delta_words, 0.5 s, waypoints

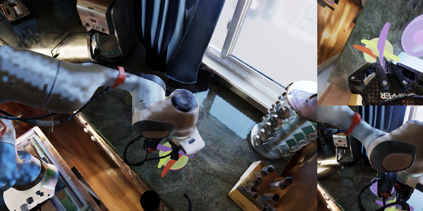R 66 796 299, 1 100 0, 21 0 98, 16. Camera 921, 0 85 53, 100 0 0

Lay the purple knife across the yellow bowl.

R right 1 down 4 tipaway 0 close 16
